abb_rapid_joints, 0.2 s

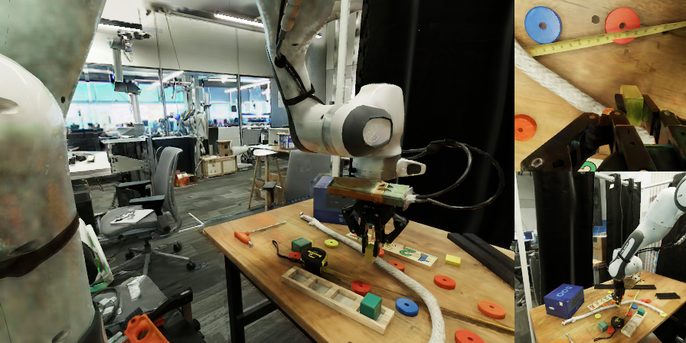R joints -2 22 -5 -126 5 151 -19, 558 -75 63, 2 1 -100, -12 99 0, 16. Camera 34 -300 355, 64 74 -21, 75 -66 -3
MoveAbsJ [-2.1,22.4,-5.4,-126.3,5.2,150.7,-18.9], vmax, fine, tool0;
g_MoveTo 16.2;

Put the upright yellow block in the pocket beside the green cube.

MoveAbsJ [-1.7,14.5,-6.9,-135.1,3.6,150.8,-18.4], vmax, fine, tool0;
g_MoveTo 0.0;
